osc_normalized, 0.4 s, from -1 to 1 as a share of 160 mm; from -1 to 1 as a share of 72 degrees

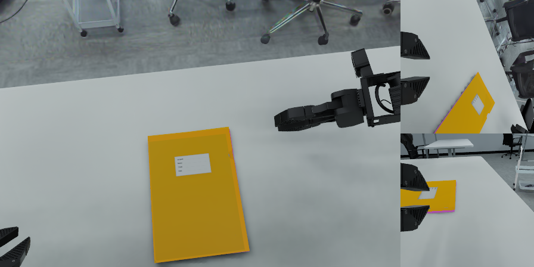R 451 -217 110, 9 86 -50, -6 -49 -87, 24. L 241 357 159, 60 -51 -62, -65 -76 0, 29. Camera 165 12 770, 39 -4 -92, -11 -99 0

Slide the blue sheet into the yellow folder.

[-0.046, -0.236, 0.088, -0.004, 0.001, -0.028, 0.45, 0.000, 0.000, 0.000, 0.000, 0.000, 0.000, 0.45]
